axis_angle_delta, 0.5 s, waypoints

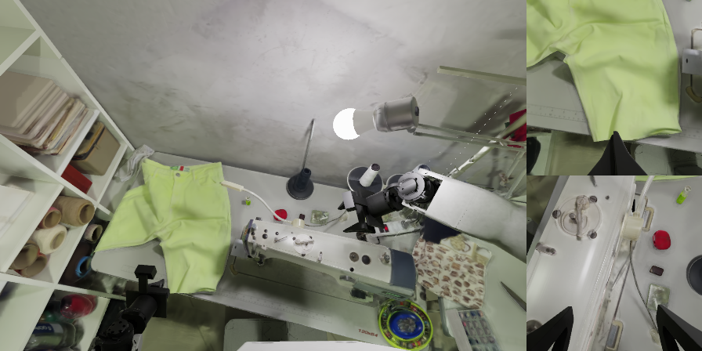R 419 -175 288, -4 57 -82, 100 5 -1, 65. L 263 347 195, 65 -6 -76, -9 -100 1, 0. Base. Head 0 60. Camera 161 59 990, 50 0 -87, -1 -100 0

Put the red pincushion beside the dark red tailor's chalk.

right position: -10.6 -4.0 3.0; rotation: 0.04 -0.11 -0.99 11.8; gripper: 6.6
left position: 0.0 0.0 0.0; rotation: 0.81 -0.56 -0.19 0.1
base: 0.0 0.0 0.0
